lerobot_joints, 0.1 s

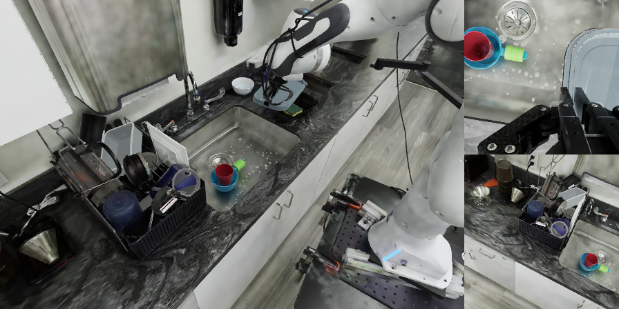R joints -1 9 -22 -128 15 149 144, 555 -227 201, 25 -2 -97, 0 -100 2, 6. Camera 219 557 784, 37 -59 -72, -84 -54 0
{"j1.pos": -1.2, "j2.pos": 9.4, "j3.pos": -22.1, "j4.pos": -127.6, "j5.pos": 15.1, "j6.pos": 148.7, "j7.pos": 143.5, "grip.pos": 7}

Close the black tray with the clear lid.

{"j1.pos": -7.0, "j2.pos": 21.2, "j3.pos": -23.0, "j4.pos": -118.0, "j5.pos": 22.5, "j6.pos": 149.3, "j7.pos": 144.3, "grip.pos": 0}
